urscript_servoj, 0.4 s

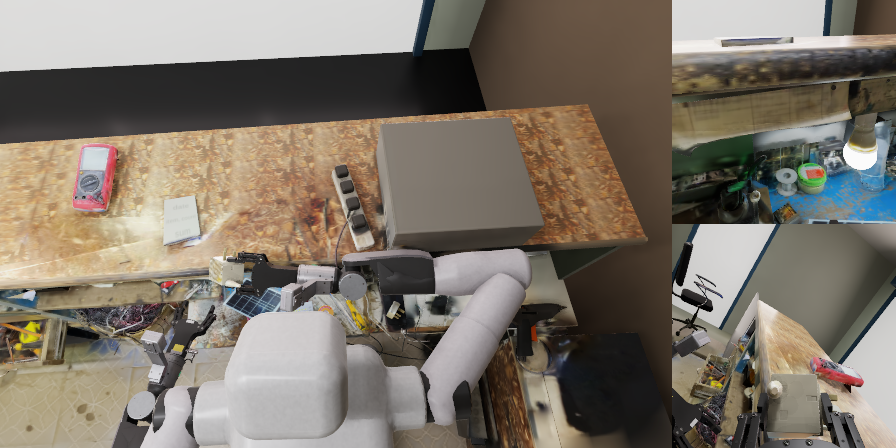R joints 82 44 -99 -131 43 -6 -11, 266 160 427, 14 99 5, 83 -14 53, 48. L joints 76 25 -27 -127 -35 -17 -19, 258 316 177, 93 -26 -27, -26 -97 2, 70. Camera -4 -44 1218, 42 -2 -91, -7 -100 0
servoj([1.4315, 0.7667, -1.7193, -2.2791, 0.7533, -0.1037, -0.1886]) # right
rq_move(80) # right
servoj([1.3271, 0.4408, -0.4734, -2.2181, -0.6028, -0.2928, -0.3393]) # left
rq_move(0) # left

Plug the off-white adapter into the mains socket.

servoj([1.2872, 0.7920, -1.7991, -2.2833, 0.4968, -0.2369, -0.3549]) # right
rq_move(238) # right
